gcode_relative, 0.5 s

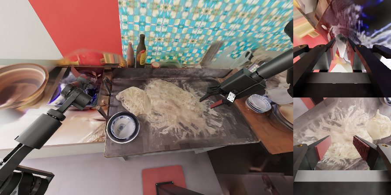R 418 -54 250, 11 20 -97, 48 84 23, 59. L 733 640 75, 74 13 -66, -62 49 -61, 22. Camera 163 332 691, 55 -14 -82, -10 -99 10

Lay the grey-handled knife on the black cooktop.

T1 G91 G1 X0.0 Y0.0 Z0.0 A0.0 B0.0 C0.0 S60.4
T2 G91 G1 X3.3 Y-2.7 Z3.9 A0.2 B0.1 C-0.1 S36.7
